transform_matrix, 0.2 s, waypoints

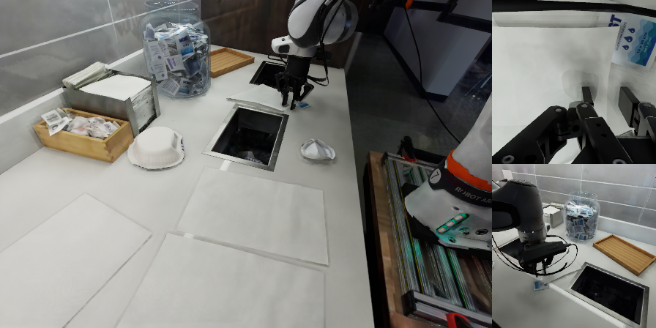R 435 -266 14, 0 -1 -100, -91 42 0, 32. Camera 372 510 400, 18 -73 -67, -95 -31 9
matrix: -0.415 -0.910 -0.003 0.435 -0.910 0.415 -0.008 -0.266 0.009 0.000 -1.000 0.014; gripper: 0.032

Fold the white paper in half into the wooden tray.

matrix: -0.407 -0.914 0.003 0.435 -0.914 0.407 -0.003 -0.265 0.001 -0.004 -1.000 0.013; gripper: 0.000
